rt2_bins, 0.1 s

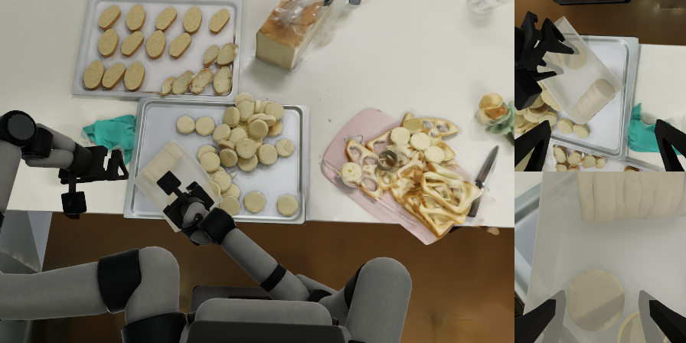R 342 206 29, 47 46 -75, 73 -69 3, 60. L 342 342 202, -1 -32 -95, 2 95 -32, 89. Camera -2 17 1204, 34 -1 -94, 1 -100 1

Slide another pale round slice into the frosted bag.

0 128 122 131 125 126 133 83 128 128 128 128 128 128 2
